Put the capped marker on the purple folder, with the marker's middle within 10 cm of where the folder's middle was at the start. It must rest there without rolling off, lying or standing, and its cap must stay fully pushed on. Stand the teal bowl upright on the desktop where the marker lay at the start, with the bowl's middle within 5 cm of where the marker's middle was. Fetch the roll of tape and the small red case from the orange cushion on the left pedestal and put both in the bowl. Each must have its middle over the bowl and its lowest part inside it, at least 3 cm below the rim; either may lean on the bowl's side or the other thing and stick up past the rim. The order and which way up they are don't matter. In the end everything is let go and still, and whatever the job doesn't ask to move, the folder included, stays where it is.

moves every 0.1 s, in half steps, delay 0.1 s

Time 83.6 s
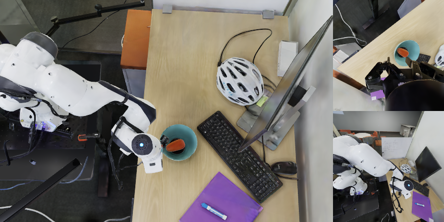C570 R494866335513598516560479578060e400732366

hold
hold
hold
hold
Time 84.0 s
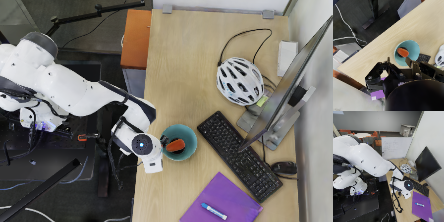C570 R494866335513598516560479578060e400732366

done
